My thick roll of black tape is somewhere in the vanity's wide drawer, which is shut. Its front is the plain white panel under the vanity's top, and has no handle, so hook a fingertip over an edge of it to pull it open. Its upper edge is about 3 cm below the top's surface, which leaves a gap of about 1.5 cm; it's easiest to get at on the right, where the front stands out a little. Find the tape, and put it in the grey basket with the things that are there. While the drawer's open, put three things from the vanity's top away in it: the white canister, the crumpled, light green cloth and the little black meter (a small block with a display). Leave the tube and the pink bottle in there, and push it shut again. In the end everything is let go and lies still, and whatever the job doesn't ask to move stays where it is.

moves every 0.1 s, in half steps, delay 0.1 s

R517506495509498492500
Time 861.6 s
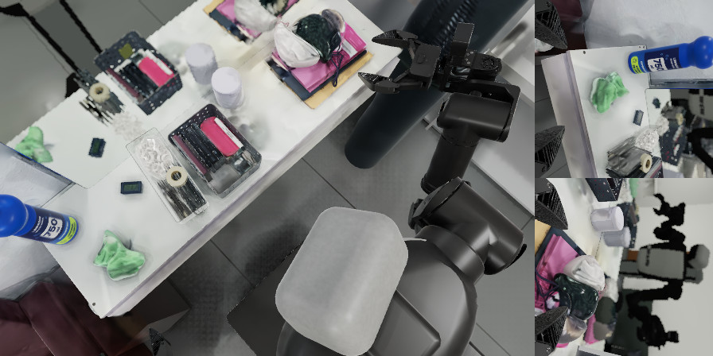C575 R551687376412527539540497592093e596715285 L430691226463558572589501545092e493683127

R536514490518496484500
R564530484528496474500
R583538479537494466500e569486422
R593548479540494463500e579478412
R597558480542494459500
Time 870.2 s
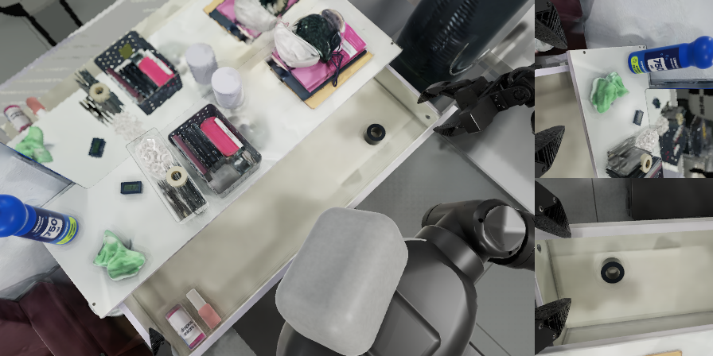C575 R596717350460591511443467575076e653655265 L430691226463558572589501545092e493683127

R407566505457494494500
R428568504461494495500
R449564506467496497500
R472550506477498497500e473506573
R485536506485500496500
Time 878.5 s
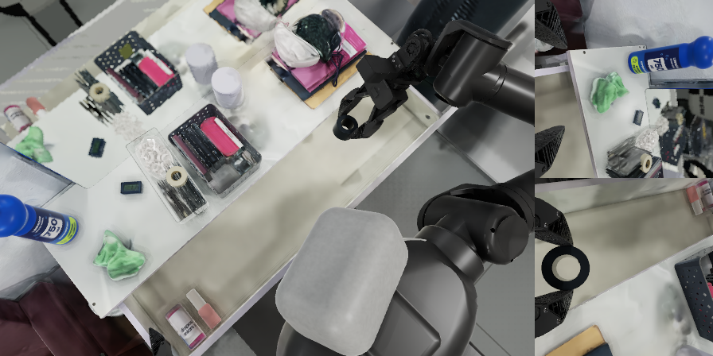C575 R543709339451583474467510594054e642654310 L430691226463558572589501545092e493683127

R393426474487520513490
R397436475487522513490
R413454477489524507490
R425466479494526501490
R439478480499530492490
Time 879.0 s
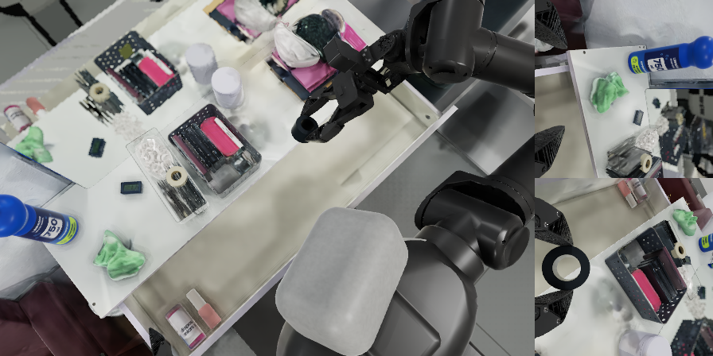C575 R517694331438575477487519597054e631645324 L430691226463558572589501545092e493683127

R450486483503532487490
R451490484504532485490
R451492482502532484490
R443496475505538481490
R435500472505544478490
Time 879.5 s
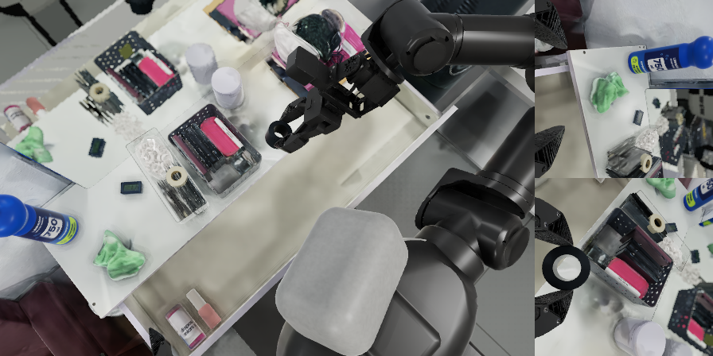C575 R502689327442582499522517596054e616628333 L430691226463558572589501545092e493683127

R432508457504546475490
R427512457505550474490
R437514458506542477490e344416491
R443508465505534481490e361446482
R459504478503524487490
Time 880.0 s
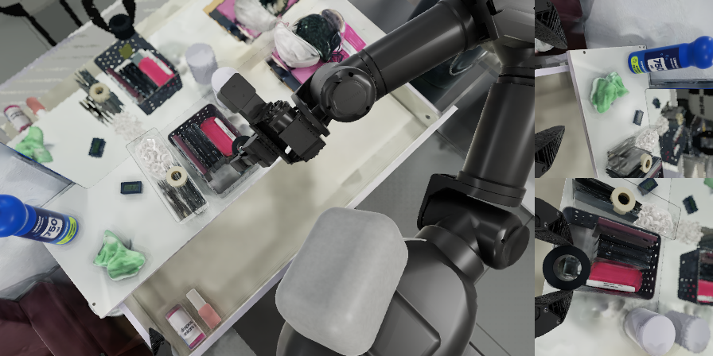C575 R484691318465591523563504577054e584608336 L430691226463558572589501545092e493683127

R470502484503514492490
R485500493502508497490e469514504
R492498497e491518511
hold
hold
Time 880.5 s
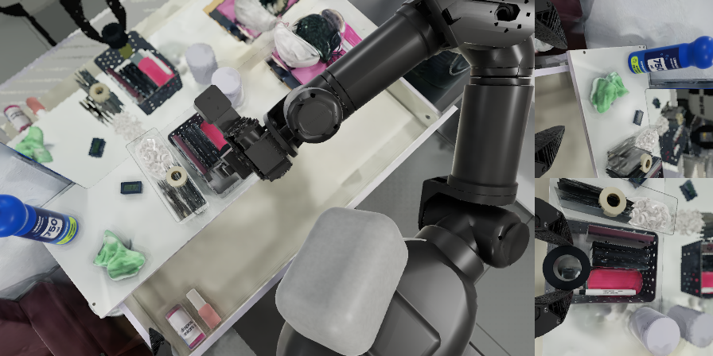C575 R479691315473592528571500571054e571606334 L430691226463558572589501545092e493683127

hold
hold
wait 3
R502520501504506495490
R505542504507512491490
R508558499508512486490e444534507
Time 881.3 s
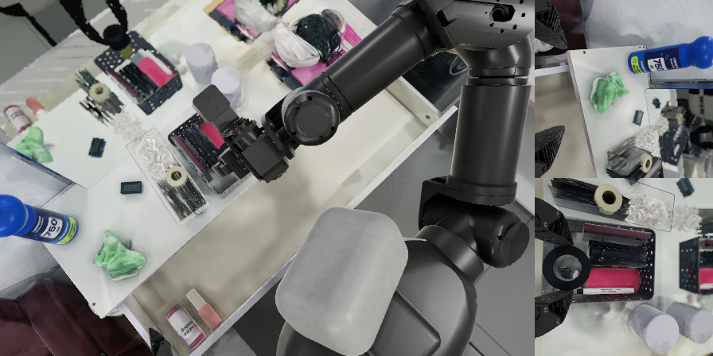C575 R479693316475592531574497568054e568607334 L430691226463558572589501545092e493683127

R508562499510514485490e440544508
R505554494503508490490
R502540494
R502532501
R503532500e493530509
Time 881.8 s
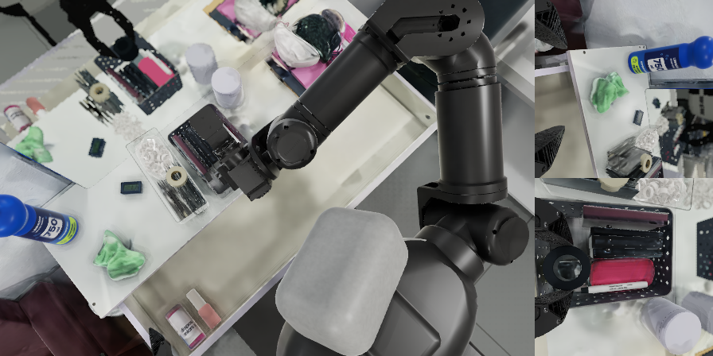C575 R480705317485592537578488562054e558613335 L430691226463558572589501545092e493683127

R504530498e494532511
R505530497
R504516498500500500514
R504508498500500500506
R501502496
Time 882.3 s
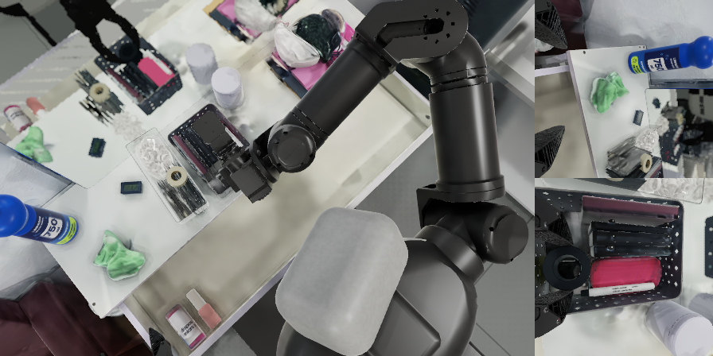C575 R480710317485592537578488562057e557618337 L430691226463558572589501545092e493683127

R502502497
hold
hold
hold
hold
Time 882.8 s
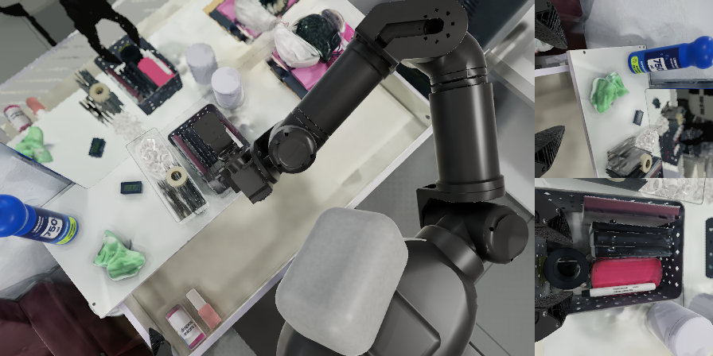C575 R480711317485592537578488562060e557618337 L430691226463558572589501545092e493683127

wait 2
R498478499
R500458497
R498434503
R499424504
R502432527502492507507
R506446548503482512507
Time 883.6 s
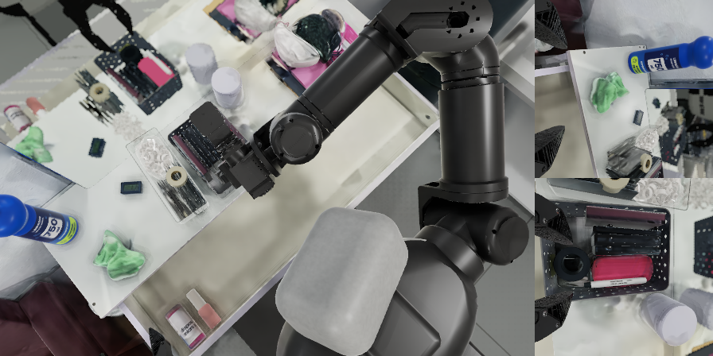C575 R481700317485592537578488562060e561613336 L430691226463558572589501545092e493683127

R518464583504474518520
R525474604505464522517
R524488621505462522523
R514494628506462525516
R501508621505466522510
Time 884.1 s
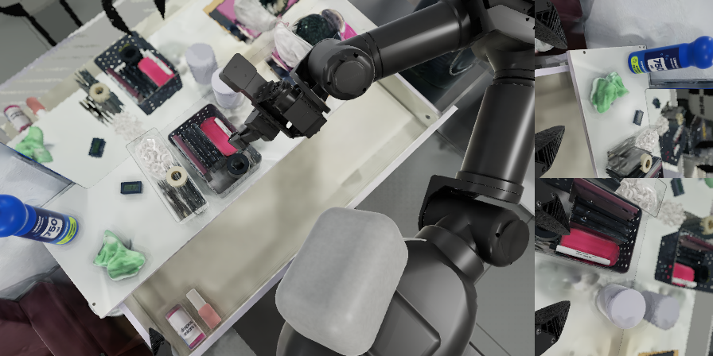C575 R484691340456585530553497585085e591619340 L430691226463558572589501545092e493683127

R492520611504468518500
R490524587502474514500
R494520572503482512500
R495514545502488507500
R497510533502494504500
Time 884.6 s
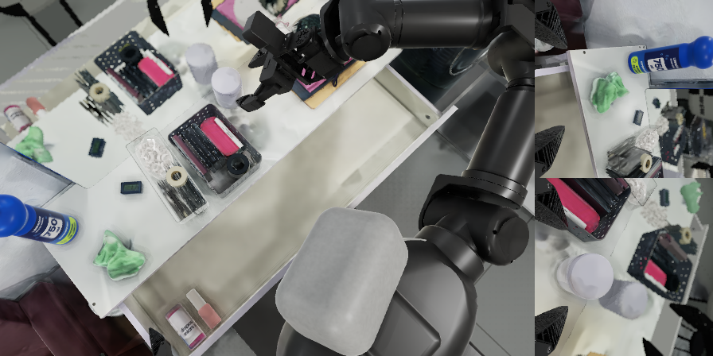C575 R482695362437576519529500596092e602627340 L430691226463558572589501545092e493683127

R498504516
R502504507
hold
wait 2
R488514506
R475526509
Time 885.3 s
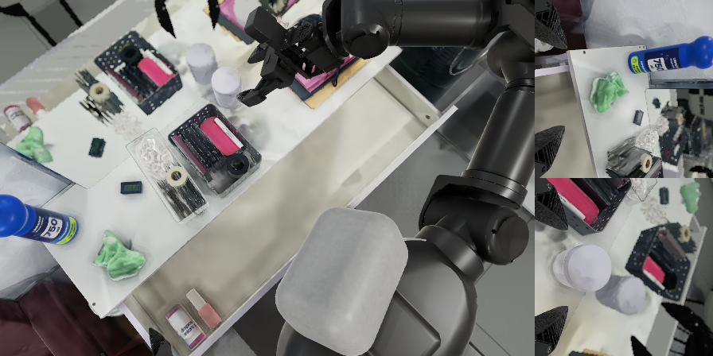C575 R481697365436574518527500596092e601628340 L430691226463558572589501545092e493683127

R467542507
R463548511
R468546508
R474538507
R478528505
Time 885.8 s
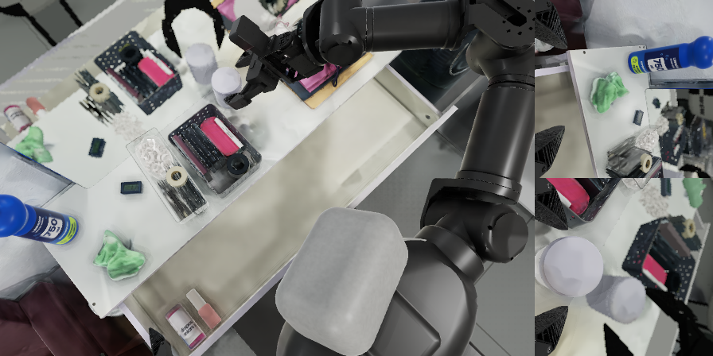C575 R473706367435574518527500596092e593630342 L430691226463558572589501545092e493683127

R482524506
R490514503500498500460
R497504500500498500460
R499500502500500500460
R502500501500500500460
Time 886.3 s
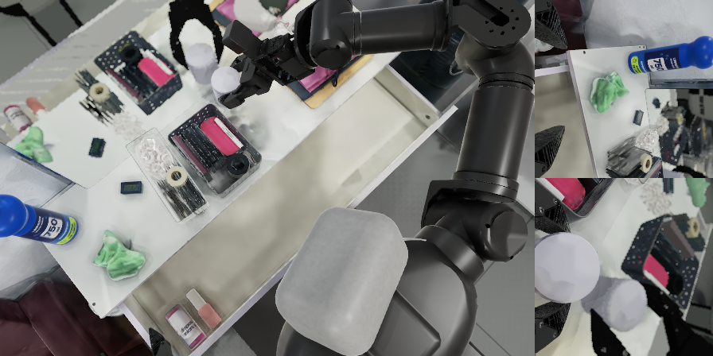C575 R470710368435574517526500597074e589631343 L430691226463558572589501545092e493683127

R500500500500500500460
R500500500500500500460
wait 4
R510480497
R519460492
R536448477500494503490
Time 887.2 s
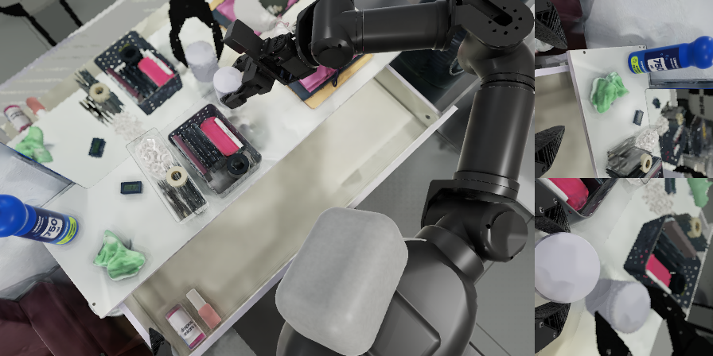C575 R472708368436575517526500597074e592630343 L430691226463558572589501545092e493683127

R549452460500486503490
R573472440500478500490
R586484423502470501490
R595492415500468503490
R595490415499468502490
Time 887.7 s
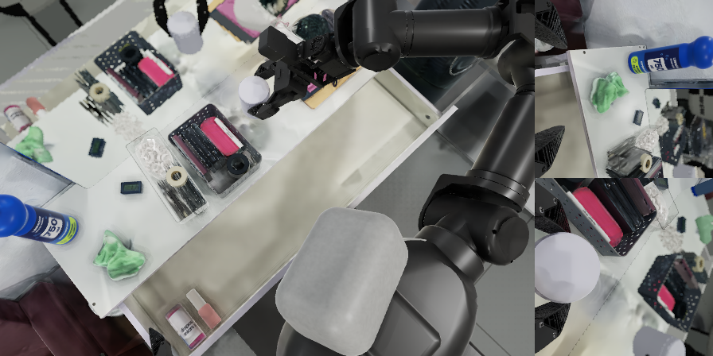C575 R489701354434575505508500600074e611633337 L430691226463558572589501545092e493683127

R594490414499468502490
R593488415500468503490
R594488414502468504490
R593488415502468504490
R584510423502468501490
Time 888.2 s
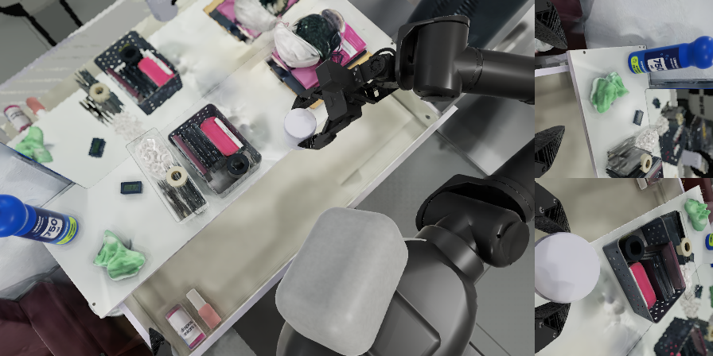C575 R515700331435575484477501597074e634647321 L430691226463558572589501545092e493683127

R573532433502468501490
R556570442497466500490
R543602455498468499490
R534620466495472496490e504508488
R524618473494476495490e492506514
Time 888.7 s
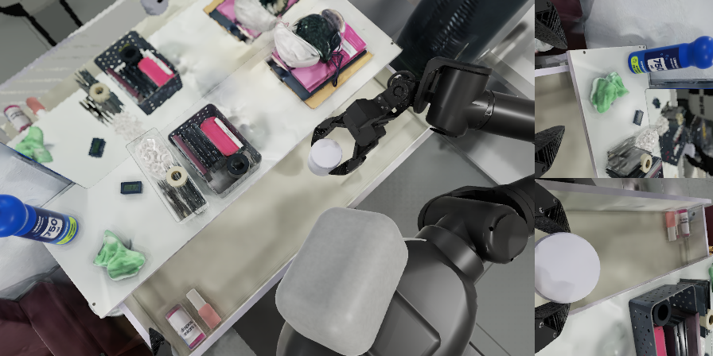C575 R530715318442574467448498586074e645657305 L430691226463558572589501545092e493683127

R512604484495486496490
R506592492
R507574495
R507556495
R502538497
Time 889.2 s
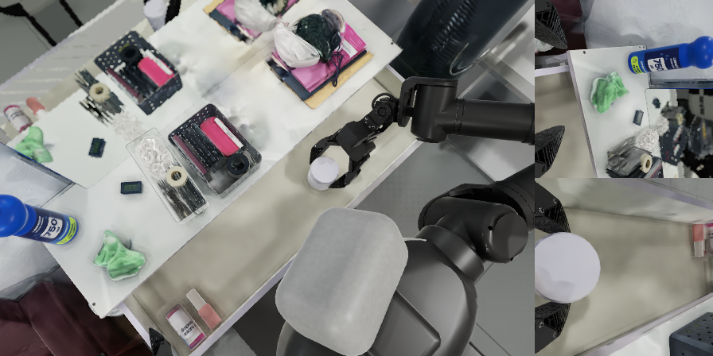C575 R532738315446574461441500581074e642657310 L430691226463558572589501545092e493683127

R502530497
R501516498500500500514
R500506500500500500513
R500500500500500500511
R500500500500500500506
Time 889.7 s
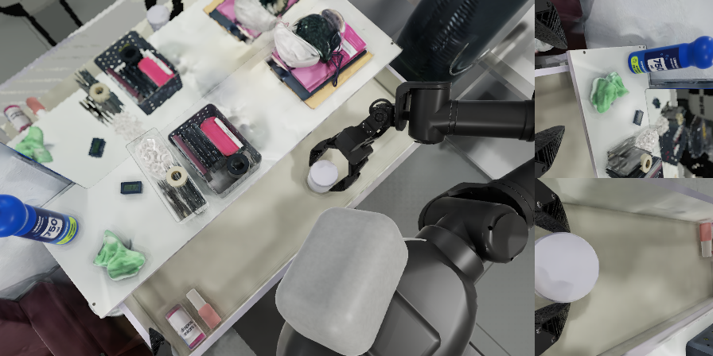C575 R532743315446574461441500581081e640656313 L430691226463558572589501545092e493683127

hold
hold
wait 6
R505480504
R511460509
R516436515 L491504511497510500500e484472485
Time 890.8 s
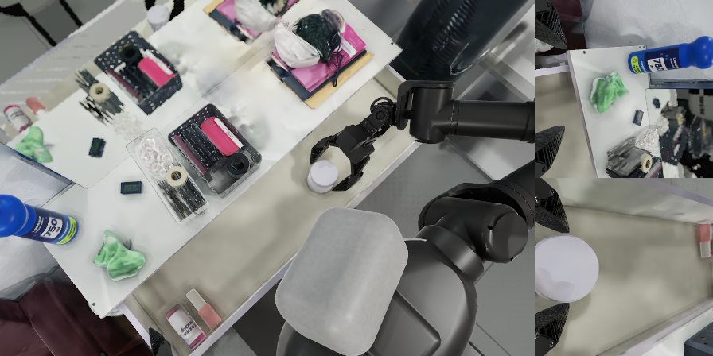C575 R533740315447574460441501581086e641657310 L430691226463558572589501545092e491682127

R522422517 L483510522493520499500e458456479
R530424526501516508500 L473522540487538497500
R538432533499532514500 L462524554484550498500
R554444538495546516500 L457526568482558496500e361412508
R563444542494554521500 L455534569480562497500e359394524
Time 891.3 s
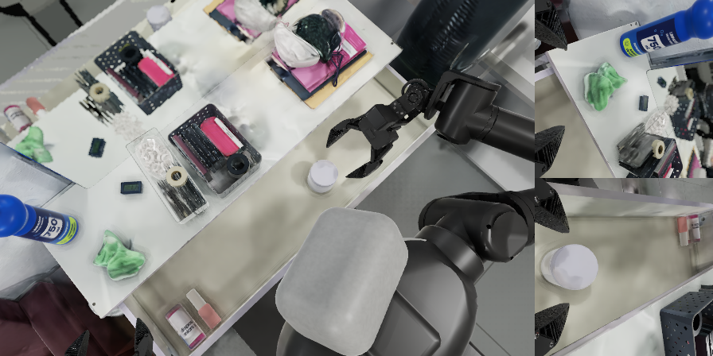C575 R542723321436570468454499589086e649662290 L421693235484565575598505517092e472672126

R568448543494556521500e506534341 L454542565478562495500
R566450542497554520500e490532357 L452540564478562495500
R554454538498546519500 L453536552480552497500
R546464532496538515500 L458530543483542499500
R532476520498524509500 L471522530488528499500
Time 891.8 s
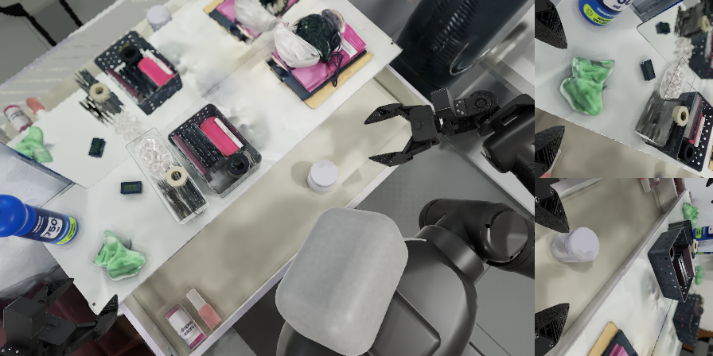C575 R557710332417556499499499600086e650668256 L410700251522576561593502463092e441650139

R522484515499516504500 L480516519491518498500
R508492506500508503500 L489510507496508499500
L496504502
hold
hold
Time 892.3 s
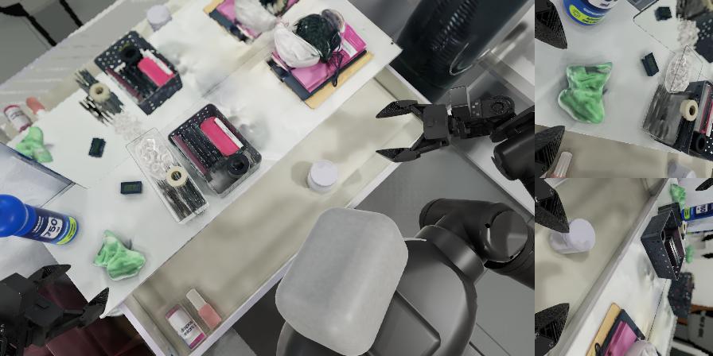C575 R561708334415553508509500600086e648669250 L406703254529579554588500453092e434645148

hold
L505518507
L510534516
L519550520
L524556524498498499500
L522550520
L519542518
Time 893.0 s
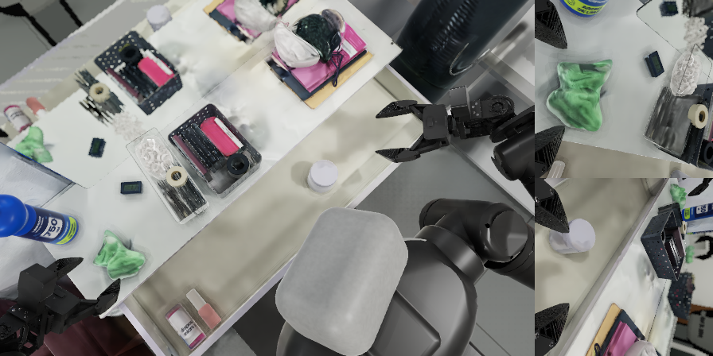C575 R561708334415553508509500600086e648669250 L409712259528579555589500455092e432645151

L513532516
L510528510
L503516505500500500460
L502506501500500500460
L502500501500500500460
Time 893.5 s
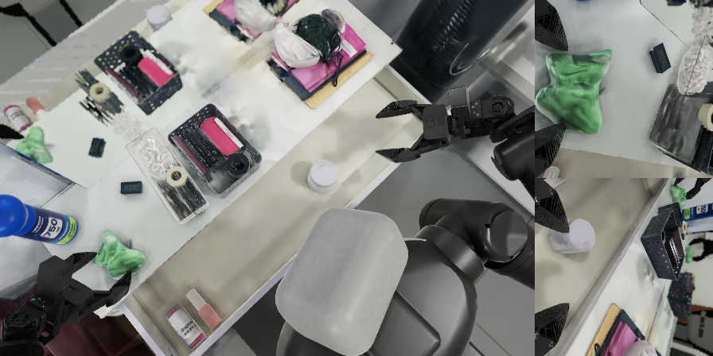C575 R561708334415553508509500600086e648669250 L412718262528579555589500454081e431644153

L498502499499500502460
L499508494497500500460
L501506496497500500460
L500506497498500499460
L500506497498500499460
